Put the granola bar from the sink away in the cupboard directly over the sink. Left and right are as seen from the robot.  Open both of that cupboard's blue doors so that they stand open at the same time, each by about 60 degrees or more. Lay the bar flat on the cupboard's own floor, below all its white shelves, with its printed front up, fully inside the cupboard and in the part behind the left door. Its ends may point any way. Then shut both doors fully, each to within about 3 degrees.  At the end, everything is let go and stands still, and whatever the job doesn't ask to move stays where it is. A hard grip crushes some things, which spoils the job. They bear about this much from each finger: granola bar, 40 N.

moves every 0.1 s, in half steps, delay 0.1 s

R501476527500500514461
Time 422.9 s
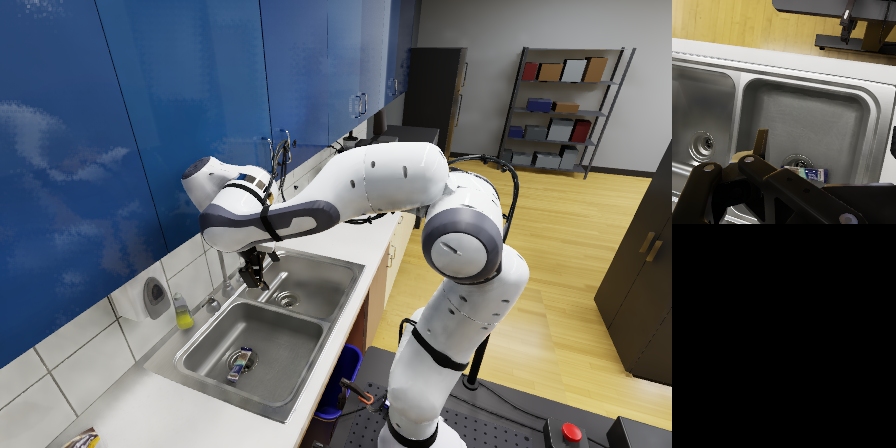C530 R458640418531592523485529406088e548566359

R501454552498500527461
R504420589498498547463
R506392612495496561472
R509374620494496571481
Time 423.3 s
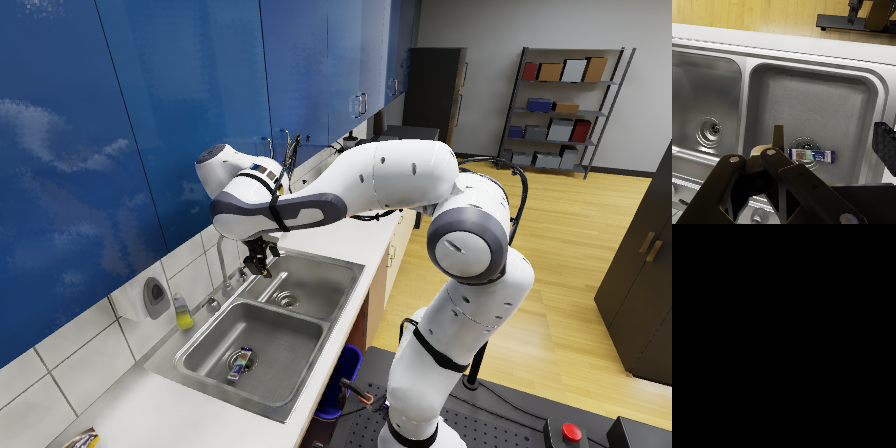C530 R457635426519595524481527406062e552566359

R509368620495496575490
R502372613497498574500
R498380606499498571500
R491390590504502566500
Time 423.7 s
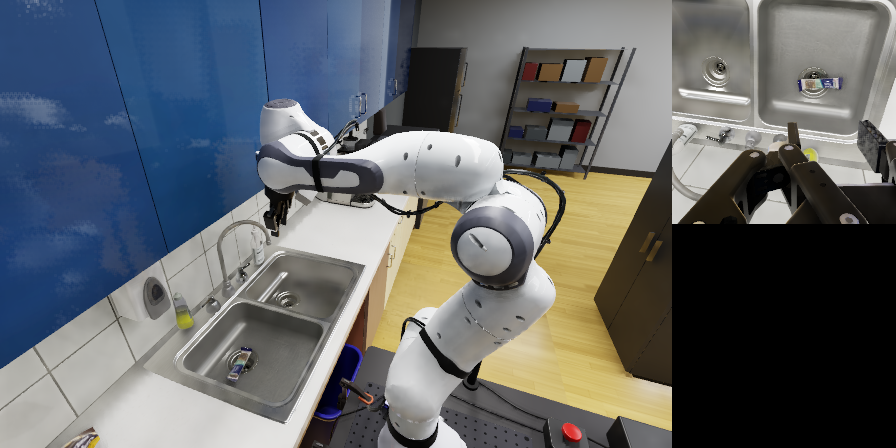C530 R459617445484596521472516405048e563568357

R488396579507504564500
R497396574511510565500
R508396571515514567500
R522398571516516568500
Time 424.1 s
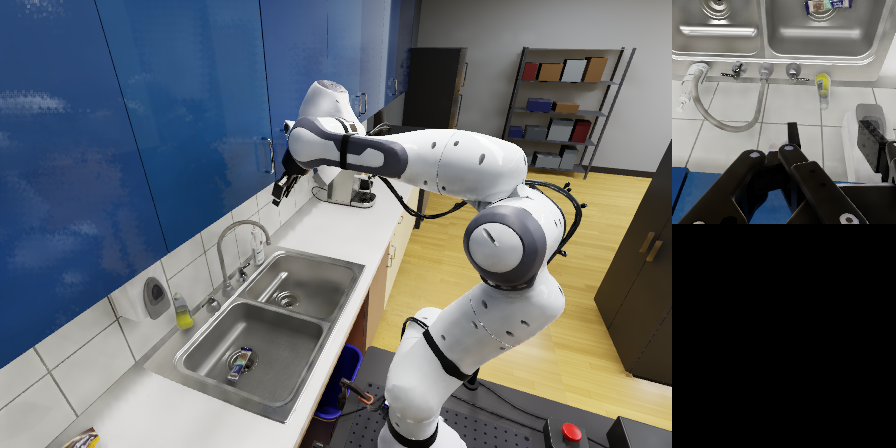C530 R459601459455585527463509408048e570570357

R535404570518518567500
R526418564515516558500
R514430560515514550500
R485450551511508537500
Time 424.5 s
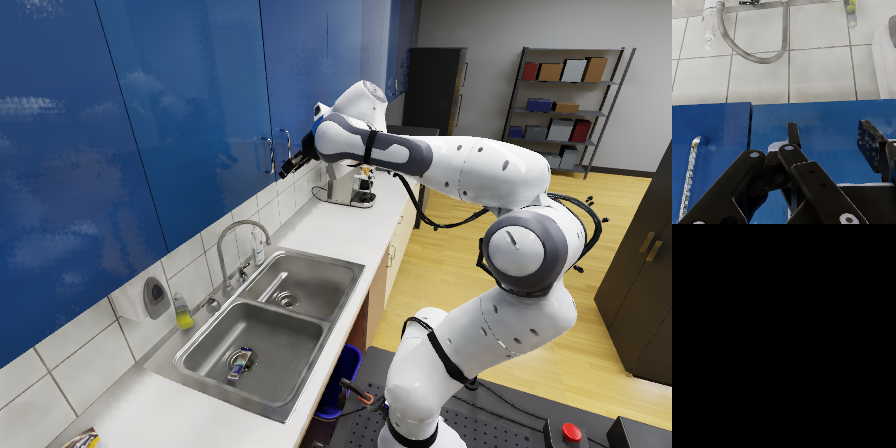C530 R463587471435565540451504413048e577573356

R460466548508504526500
R435482548504500516500
R416490554504498507500
R418490556
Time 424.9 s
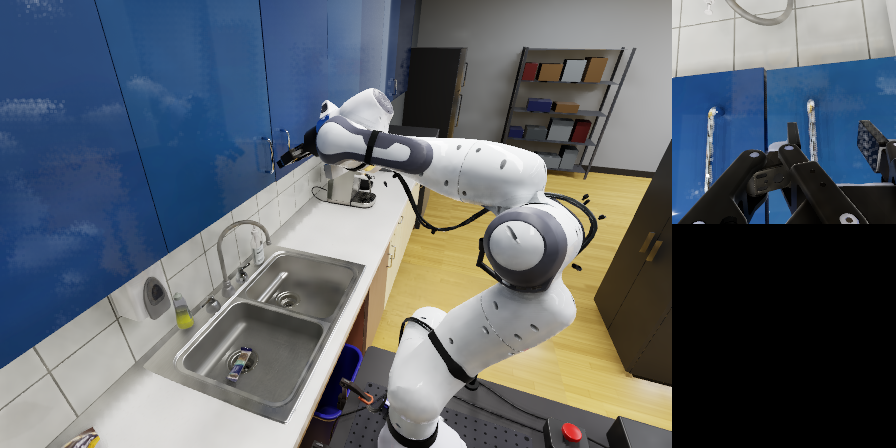C530 R459582477428555543448499415048e577572359

R426486556
R450484543
R470482532
R486482523
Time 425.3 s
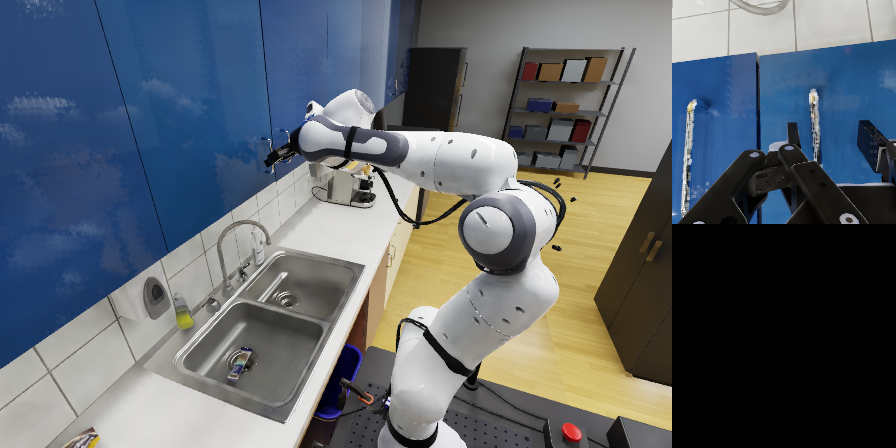C530 R450583482428555543448499415048e570570364

R491482517
R493484513
R493486510
R493490510
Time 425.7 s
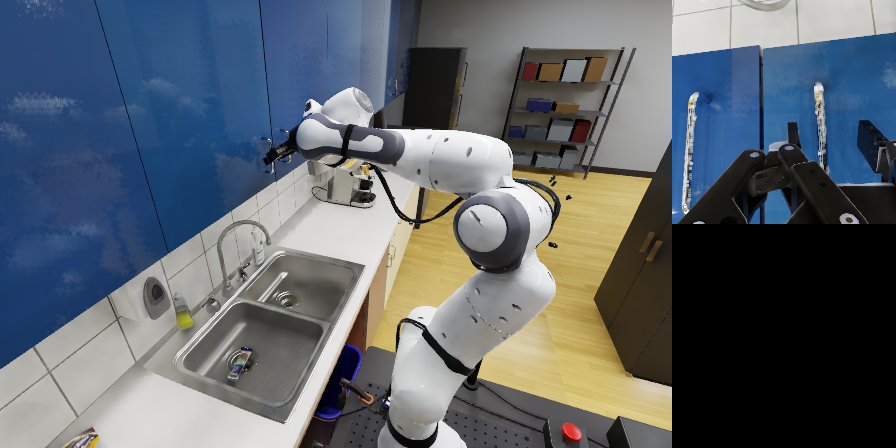C530 R450582483428554544448500415048e568569365

R494494508
R494498506
hold
hold
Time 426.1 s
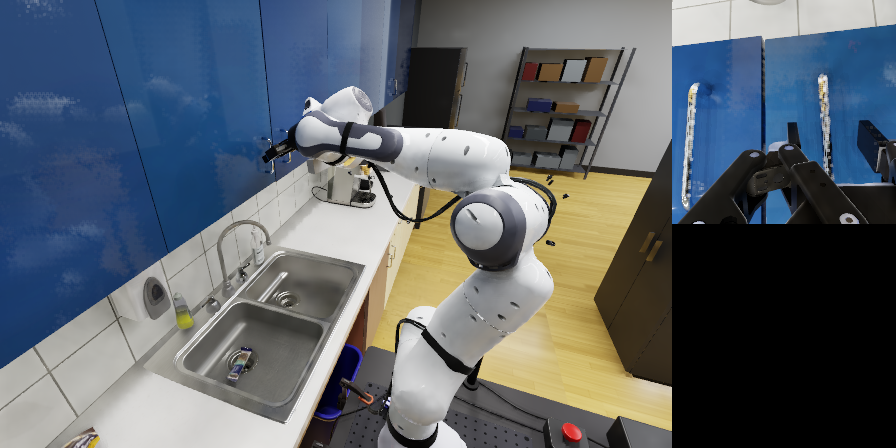C530 R449581484428553544448500414048e567569366

hold
hold
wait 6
R500502503499500501460
R497504506499500501460
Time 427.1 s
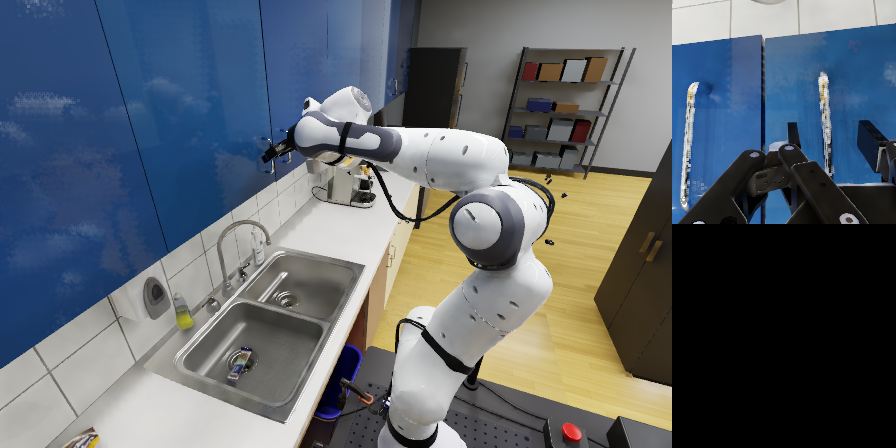C530 R448581484428553544448500414046e567569366

R497504506500500500460
R497504503500500500464
R496502501501500501473
R496502501501500501482
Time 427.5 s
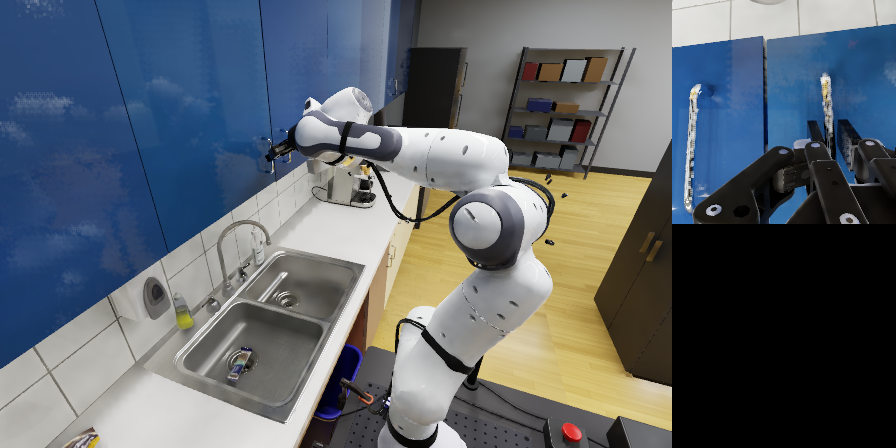C530 R449581485427553544448500415014e567569366

R517504492501500499491
R538504482501500499492
R578504460500498497492
R615504437500498497492
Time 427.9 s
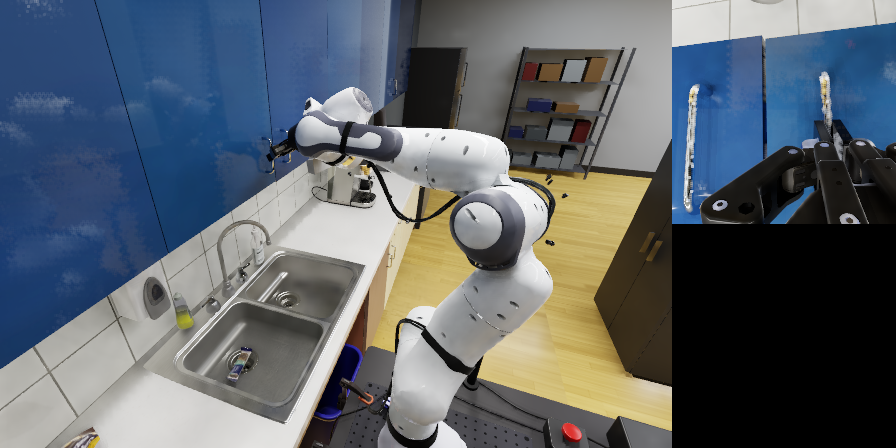C530 R449581484427553544448499414008e568569365

R645504411500498494492
R664506390499498493492
R665506374499498493492
R658506364496500493492
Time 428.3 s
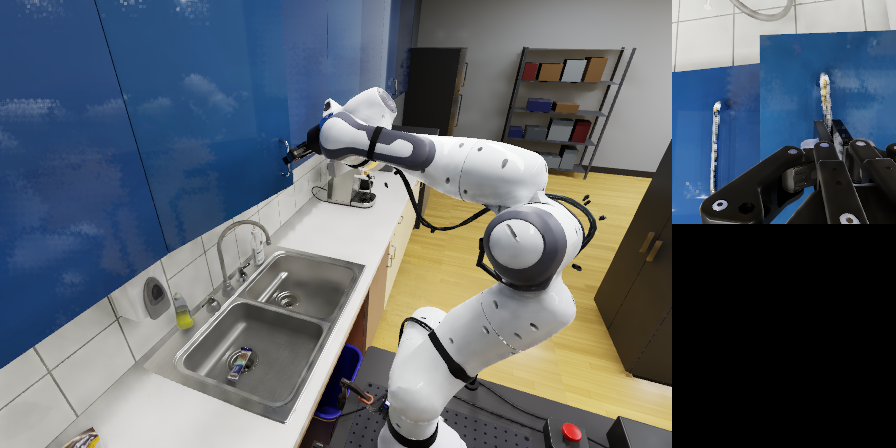C530 R462581477427554543449500414008e578573358

R647506356496502493492
R636506350497506491492
R623506343497508491492
R612506337497510491492
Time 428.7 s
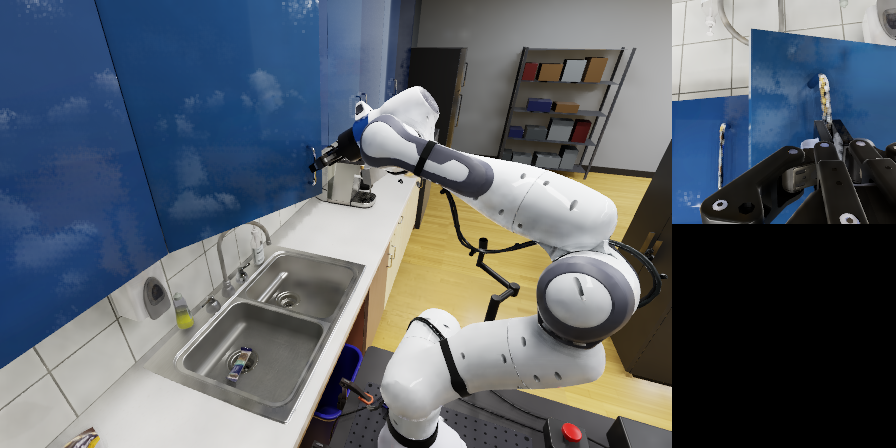C530 R484581458428557541450499413008e593586340

R600506331497510491492
R590506327497512491492
R576508321496512490492
R567508320496514490492
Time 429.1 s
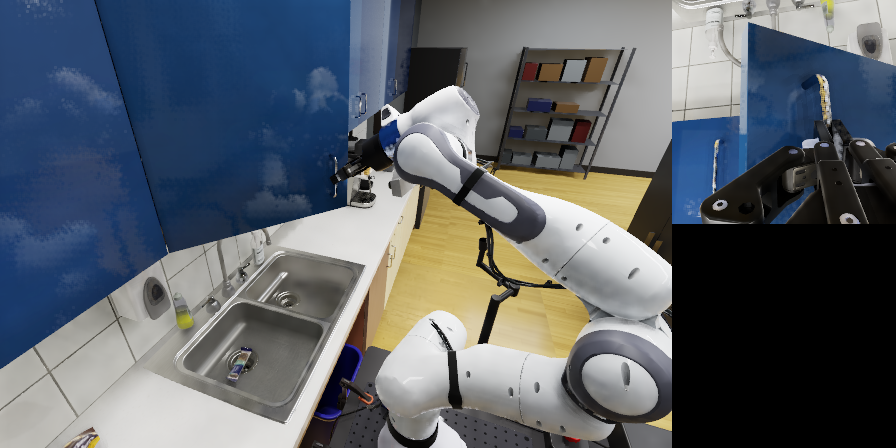C530 R497581440431560541448499414008e599599324

R552508317496516490492
R541508316496518490492
R528508326494518491492
R517508337496518493492
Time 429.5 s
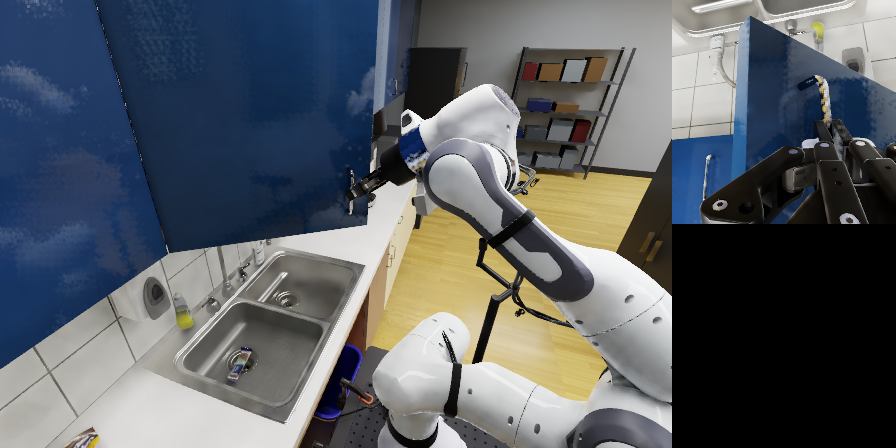C530 R506581416436564543444500417008e600616311

R507508367494514494492
R501508393494512494492
R498508432493510496492
R496508462493508496492e480504480
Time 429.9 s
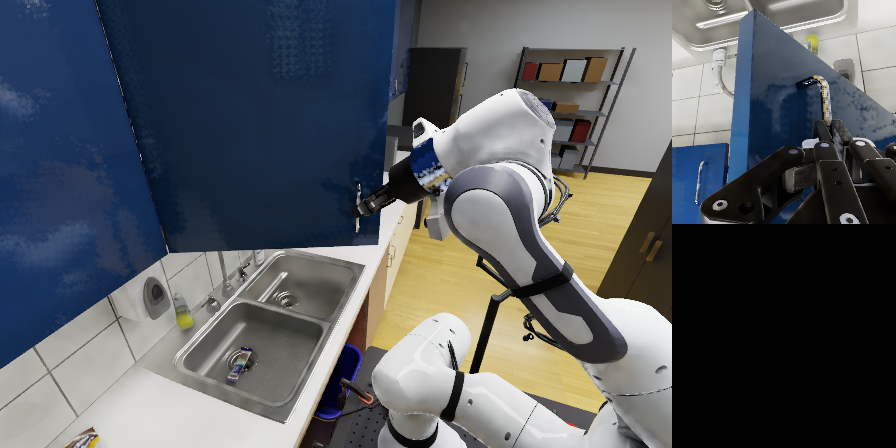C530 R509581394441566546440502420008e599628305

R496508482493508496492
R496508490493508496492
R494508491493508496492
R496508493494508494492
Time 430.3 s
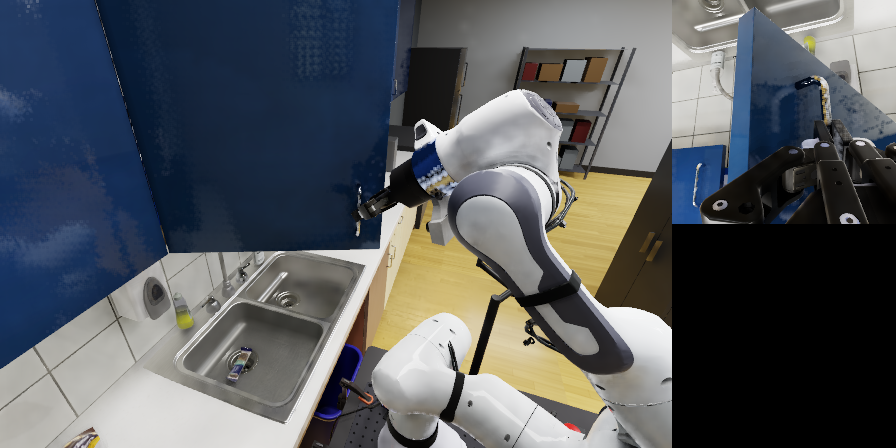C530 R509581392441566546439501421008e599630304

R496508493496508496492
R494508497496506496492
R496508501496504496492
R494508506
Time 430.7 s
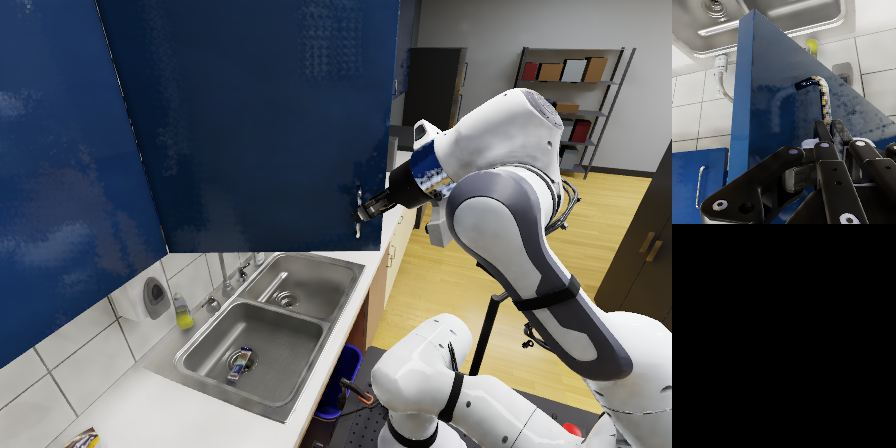C530 R509581390442567547438501422008e597630302

R496508507
R494508506
R496508504
R496508504
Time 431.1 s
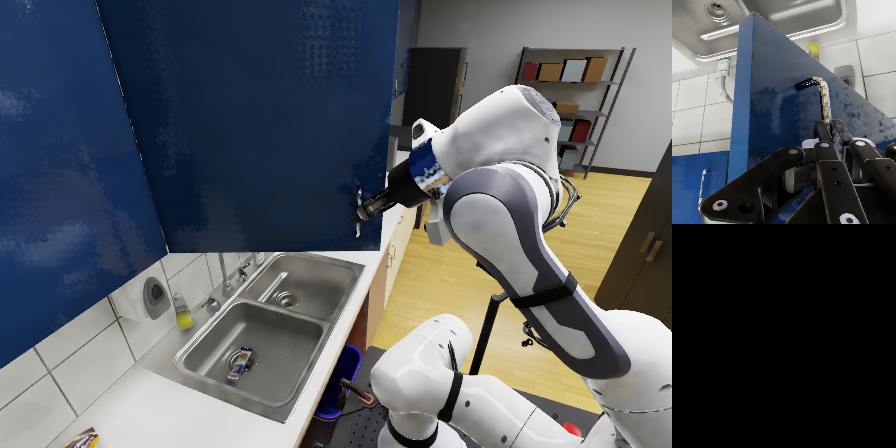C530 R509581390444568547437501423008e596628302

R496508504
R496508504
R496508504500500500528
R496506504500500500528
R506496494500500500527
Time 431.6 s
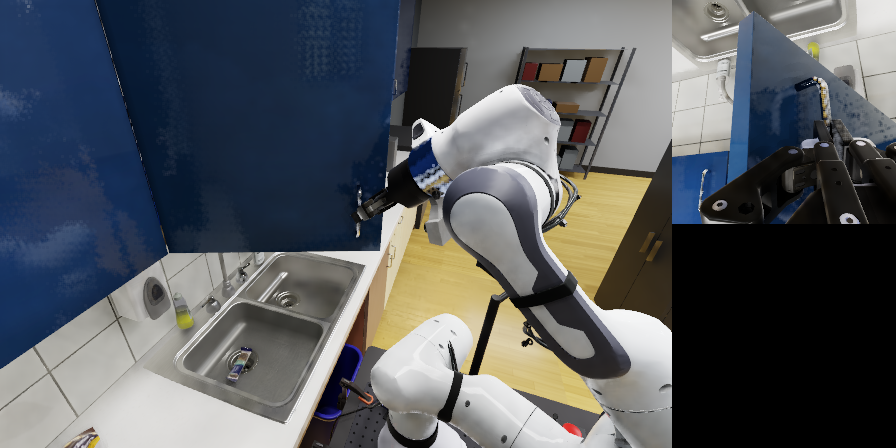C530 R508581390444568547436500423013e596628302

R520482486501498501519
R538464471503498503510
R551448458
R570436462501496504500
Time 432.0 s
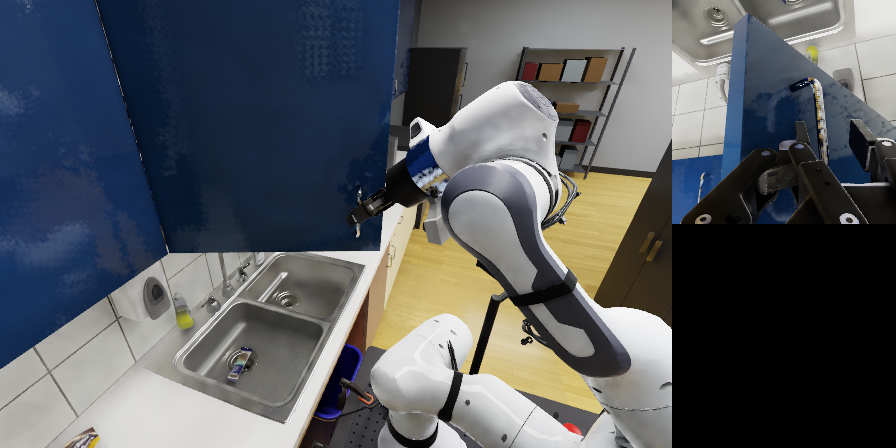C530 R509580388444569546436500423036e596627302

R585432472500494506500
R605432495496490507500
R619432515494486508500
R613442535496482507500
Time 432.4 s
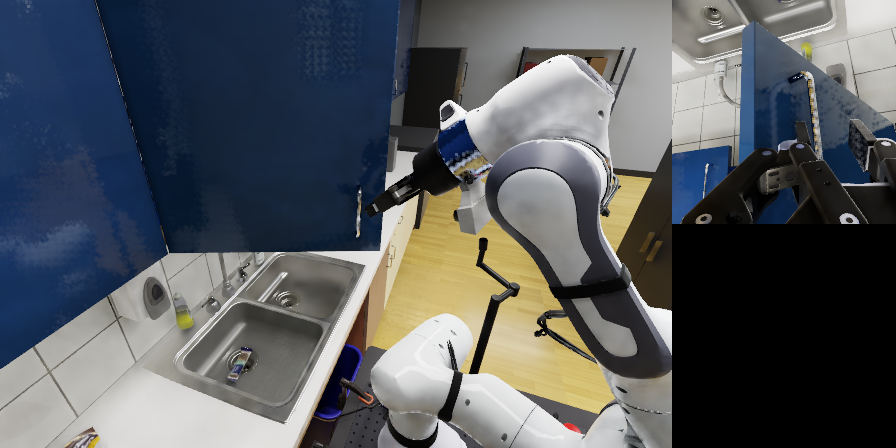C530 R518572383441568544437497422035e597626303

R603450547499480507500
R580462567500480506500
R563472584503480506500e535466555
R540482618507480507500e533462560
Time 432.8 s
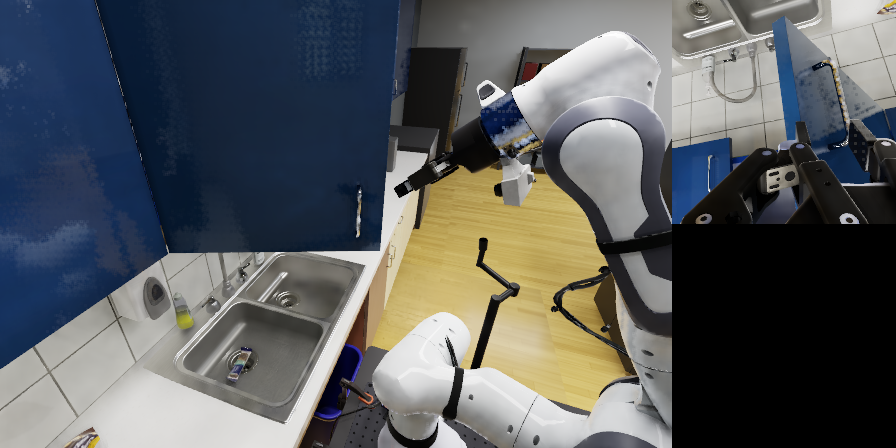C530 R530565389434566537444490418035e602622310

R521486647510480510500
R497492674513480513500
R477496688514478514500
R459506692517478514500
